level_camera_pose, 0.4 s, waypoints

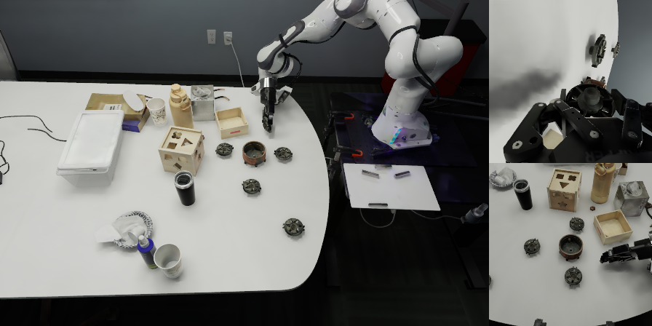R 110 1082 1113, 0 48 -88, 15 -87 -48, 70. Camera 1140, 0 77 64, 100 0 0
R528770528500548412515413452070

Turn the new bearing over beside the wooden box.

R528771523499552415592467478030
